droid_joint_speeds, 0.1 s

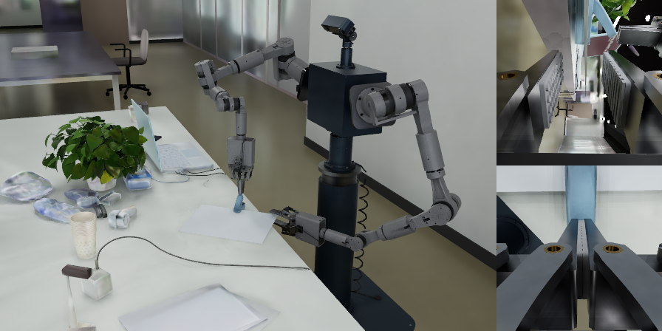R joints -14 88 23 -82 73 91 35, 338 -44 81, 0 -1 -100, 78 -62 1, 0. L joints 100 95 -45 -76 3 -35 -94, 252 73 10, 53 -85 1, 3 3 100, 28. Camera 940 1676 840, -32 -88 -34, -94 34 0

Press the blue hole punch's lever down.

[-0.13, 0.04, 0.06, 0.05, -0.12, 0.03, -0.09, 1.00, 0.00, 0.00, 0.00, 0.00, 0.00, 0.00, 0.00, 0.63]
